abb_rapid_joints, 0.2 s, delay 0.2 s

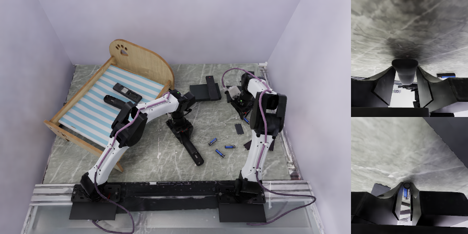R joints -7 127 93 -56 0 -46, 391 -374 13, 3 1 -100, 63 -78 1, 13. L joints -46 140 114 -68 13 -77, 260 -69 16, -20 -13 -97, 52 -86 0, 41. Camera -168 -15 958, 50 -1 -86, 1 -100 2
T_ROB_R: MoveAbsJ [-6.6,126.7,93.4,-55.5,-0.3,-45.5], vmax, fine, tool0;
T_ROB_R: g_MoveTo 13.4;
T_ROB_L: MoveAbsJ [-45.6,140.4,114.5,-67.6,13.4,-76.9], vmax, fine, tool0;
T_ROB_L: g_MoveTo 40.9;

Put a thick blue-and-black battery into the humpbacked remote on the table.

T_ROB_R: MoveAbsJ [-6.5,123.9,96.8,-62.1,-0.6,-44.6], vmax, fine, tool0;
T_ROB_R: g_MoveTo 0.0;
T_ROB_L: g_MoveTo 0.0;
